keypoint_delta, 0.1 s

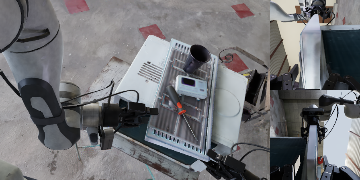R 320 681 197, -84 -9 53, 9 -100 -3, 52. L 153 667 315, 100 5 7, -5 100 -1, 61. Camera 1007, 12 85 52, 99 -14 0

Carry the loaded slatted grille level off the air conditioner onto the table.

R496500502505458500497539502 L504500500502459502497540501
